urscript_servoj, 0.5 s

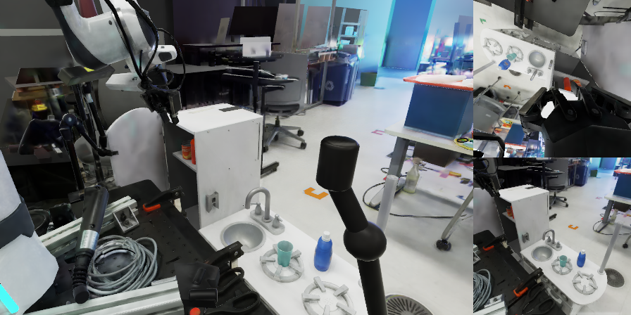R joints -1 6 38 -143 -40 159 50, 414 322 429, 31 4 -95, -38 92 -8, 38. Camera 126 -460 677, 51 75 -42, 83 -56 0
servoj([-0.0153, 0.1030, 0.6619, -2.5001, -0.6984, 2.7814, 0.8712])
rq_move(144)

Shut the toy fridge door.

servoj([0.0599, 0.4304, 0.7695, -1.9041, -0.3892, 2.1098, 0.5289])
rq_move(51)
